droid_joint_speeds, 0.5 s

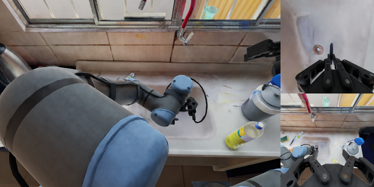R joints -72 -54 -113 -76 83 14, 377 -331 521, 47 2 -88, 3 -100 -1, 88. L joints -124 -117 -114 -39 90 58, 370 -129 90, 0 0 -100, -100 5 0, 13. Camera 44 16 846, 53 1 -85, 2 -100 0

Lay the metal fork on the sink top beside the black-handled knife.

[0.02, 0.00, -0.01, 0.00, -0.01, 0.04, 0.00, 0.12, 0.37, 0.05, -0.42, 0.00, -0.14, 1.00]
